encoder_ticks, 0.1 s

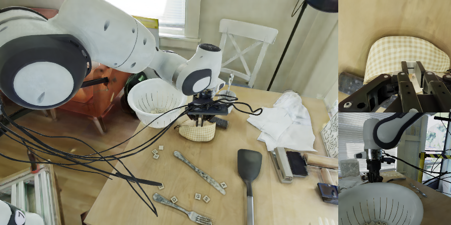R joints 3 44 4 -88 -4 131 -48, 704 69 87, 0 1 -100, -84 55 0, 17. Camera 328 -348 688, 35 63 -70, 87 -50 -2
2077,2545,2090,1049,2003,3540,1500,17

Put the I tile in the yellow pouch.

2083,2625,2102,1183,1983,3481,1425,0
